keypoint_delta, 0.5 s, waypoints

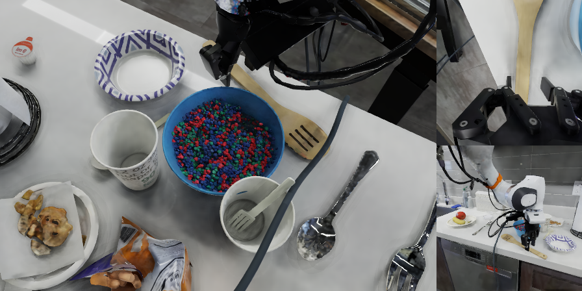R 31 539 416, -1 100 0, -79 -1 -62, 53. Camera 559, 0 89 45, 100 1 0

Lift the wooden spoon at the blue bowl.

R502514501500500501501500500
